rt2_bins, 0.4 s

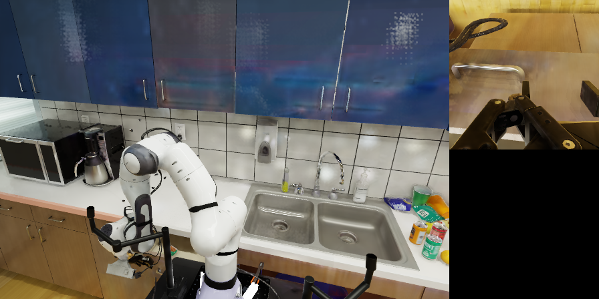R 147 419 111, 45 -13 -88, 4 99 -13, 59. Camera -700 -216 1102, 89 26 -37, 28 -96 0

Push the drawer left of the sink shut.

0 163 128 118 125 118 128 81
